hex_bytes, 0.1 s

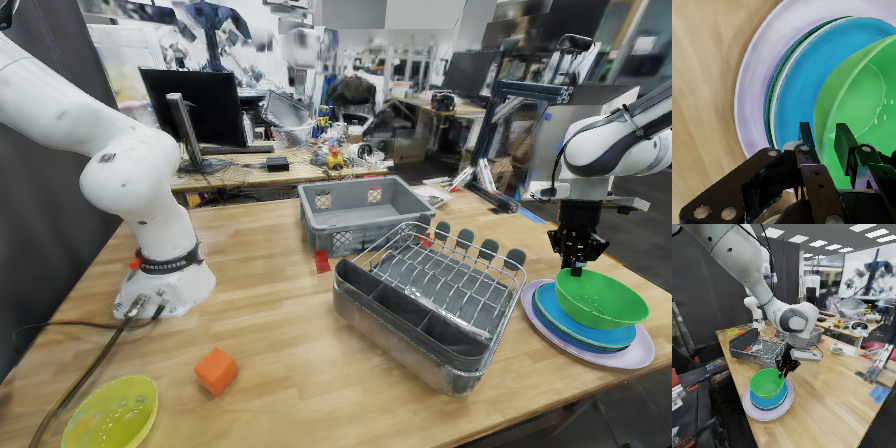R 577 438 486, 2 91 -41, 5 -41 -91, 22. Camera 536, 1 55 84, 100 -2 0

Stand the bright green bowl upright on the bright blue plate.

7FD8017EA800800800BF6
